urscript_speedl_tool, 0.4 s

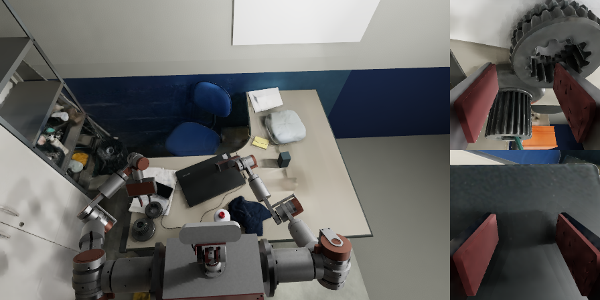R -1 1387 872, -28 77 58, 90 0 43, 42. L -441 1347 566, 7 89 -44, 99 0 14, 41. Camera 1428, 1 82 57, 100 -1 0

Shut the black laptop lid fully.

speedl(in_tool([-0.005, 0.000, 0.007, 0.00, 0.00, 0.00]), a=5) # right
rq_move(129) # right
speedl(in_tool([0.000, 0.000, 0.000, 0.00, 0.00, 0.00]), a=5) # left
rq_move(132) # left
